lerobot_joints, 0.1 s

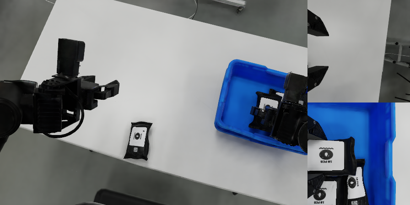R joints -36 -40 55 -72 -84 38 -31, 491 -285 83, 38 -1 -92, -2 -100 1, 59. L joints 5 29 0 -128 87 65 56, 401 201 263, 57 -13 -81, -1 -99 15, 59. Camera 152 -1 1013, 29 8 -95, 25 -97 0
{"right_j1.pos": -36.3, "right_j2.pos": -40.5, "right_j3.pos": 55.4, "right_j4.pos": -71.9, "right_j5.pos": -84.0, "right_j6.pos": 37.9, "right_j7.pos": -31.0, "right_grip.pos": 58, "left_j1.pos": 4.5, "left_j2.pos": 29.3, "left_j3.pos": 0.1, "left_j4.pos": -127.7, "left_j5.pos": 86.6, "left_j6.pos": 65.2, "left_j7.pos": 55.6, "left_grip.pos": 57}

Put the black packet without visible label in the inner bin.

{"right_j1.pos": -36.1, "right_j2.pos": -39.4, "right_j3.pos": 55.8, "right_j4.pos": -69.9, "right_j5.pos": -82.9, "right_j6.pos": 37.2, "right_j7.pos": -29.8, "right_grip.pos": 18, "left_j1.pos": 4.5, "left_j2.pos": 29.3, "left_j3.pos": 0.1, "left_j4.pos": -127.7, "left_j5.pos": 86.6, "left_j6.pos": 65.2, "left_j7.pos": 55.6, "left_grip.pos": 58}
